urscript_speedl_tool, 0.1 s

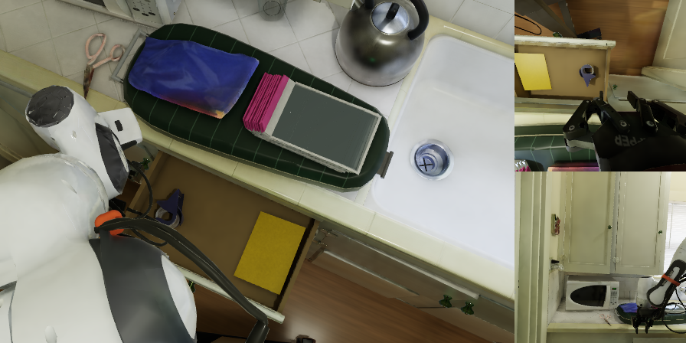R -288 952 277, 1 100 1, -93 0 37, 60. Camera 997, 0 96 28, 100 0 0

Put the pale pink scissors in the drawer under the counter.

speedl(in_tool([-0.062, 0.172, -0.111, 0.00, -0.01, -0.05]), a=5)
rq_move(80)
